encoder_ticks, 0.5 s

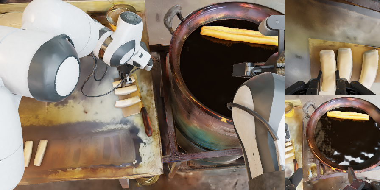R joints -6 -64 -5 -160 0 125 -9, 349 -302 444, 49 0 -87, -1 -100 0, 90. L joints -11 37 -8 -112 18 140 36, 552 74 31, -8 13 -99, -93 -37 3, 28. Camera -3 -42 970, 47 3 -88, 6 -100 0
1984,1314,1992,222,2050,3467,1946,90,1924,2463,1952,779,2251,3637,2456,28

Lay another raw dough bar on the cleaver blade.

1984,1314,1992,222,2050,3467,1946,90,1899,2499,1971,825,2289,3617,2459,27
